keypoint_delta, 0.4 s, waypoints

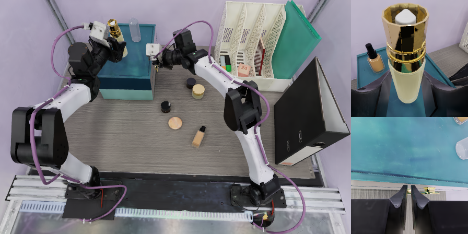R -82 683 640, -87 41 27, 2 -52 86, 7. L -206 559 628, 41 -8 91, 91 8 -41, 41. Camera 834, 1 88 48, 100 -1 0

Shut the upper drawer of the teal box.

R507513506498498499499493506 L500500500463497517537503483
